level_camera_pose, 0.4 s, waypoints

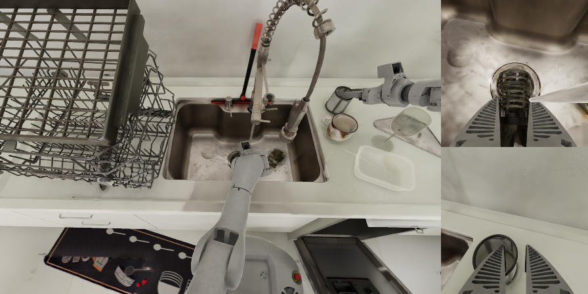R 529 626 627, -17 69 70, 97 -2 25, 41. L 89 910 427, -9 91 40, 98 0 21, 58. Camera 931, -1 86 51, 100 1 0
R632656407483569570597498525041 L522728357491591540598500521058

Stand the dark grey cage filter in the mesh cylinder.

R632644393481566572597501525048 L522710358496588548599496515052
